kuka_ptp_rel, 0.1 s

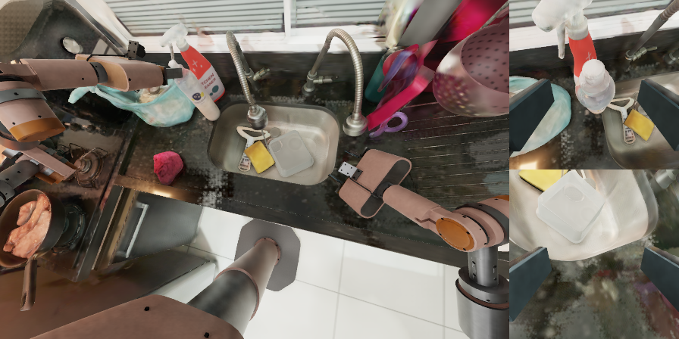R joints 118 -60 -108 -105 49 81 -46, 477 -260 206, 50 41 -77, 86 -35 37, 78. L joints -141 -68 149 -118 -20 95 -57, 600 235 417, 69 -12 -71, -18 -98 0, 75. Camera 303 -149 752, 21 25 -95, 22 -96 -20

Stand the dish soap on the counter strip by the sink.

R: GRIP(78.0)
L: PTP_REL {A1 0.92, A2 -0.89, A3 -1.01, A4 0.66, A5 0.83, A6 0.05, A7 1.09}
L: GRIP(72.2)
